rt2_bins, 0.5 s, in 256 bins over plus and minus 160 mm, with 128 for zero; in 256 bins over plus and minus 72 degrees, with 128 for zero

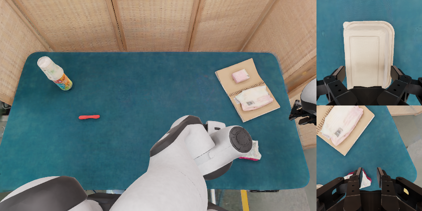R 411 -514 221, 0 0 -100, -43 -90 0, 28. L 288 -184 70, 1 12 -99, -4 -99 -12, 85. Camera 179 -18 864, 36 2 -93, 7 -100 1

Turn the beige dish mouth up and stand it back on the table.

0 128 128 128 128 128 128 172 128 128 128 128 128 128 1
